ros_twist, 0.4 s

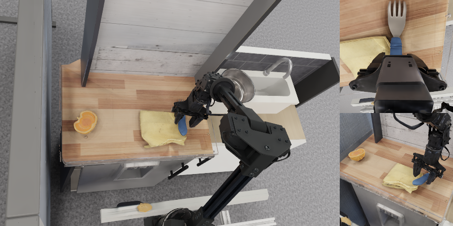R 274 -67 38, -25 7 -97, -23 -97 -1, 37. Camera -3 250 720, 38 -35 -86, -13 -94 32

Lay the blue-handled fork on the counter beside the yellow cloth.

twist: {linear: {x: -0.006, y: -0.001, z: -0.023}, angular: {x: 0.00, y: 0.00, z: 0.00}}
gripper: {position: 0.033}
